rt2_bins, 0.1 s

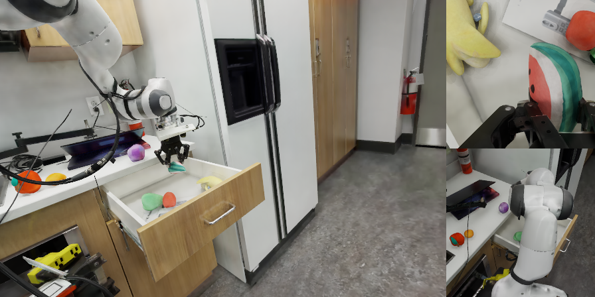R 571 319 155, -3 2 -100, -96 27 3, 39. Camera 185 -437 458, 62 73 -29, 72 -68 -15

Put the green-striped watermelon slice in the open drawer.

0 128 128 116 128 128 128 254
